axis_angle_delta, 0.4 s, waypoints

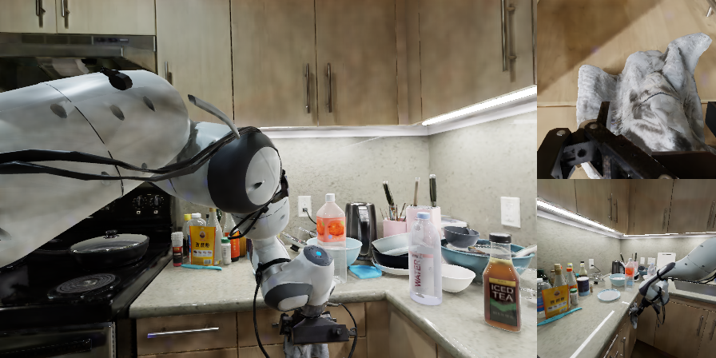R 755 -85 -109, 44 24 -87, -46 89 2, 85. Camera 11 -291 369, 93 38 -1, 38 -93 -3

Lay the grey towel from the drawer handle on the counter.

position: 0.5 -0.1 -0.5; rotation: -0.99 -0.10 0.04 0.8; gripper: 2.4
